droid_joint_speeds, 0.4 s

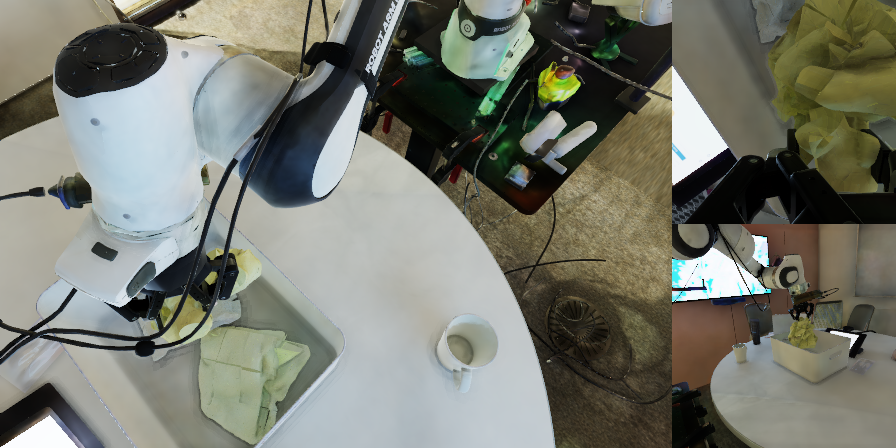R joints 5 41 7 -77 -2 134 -58, 793 141 247, 26 8 -96, -90 39 -21, 50. Camera 745 374 773, -30 -34 -89, -75 67 0

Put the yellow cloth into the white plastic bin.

[0.01, 0.15, -0.02, -0.05, -0.02, 0.21, 0.00, 0.85]
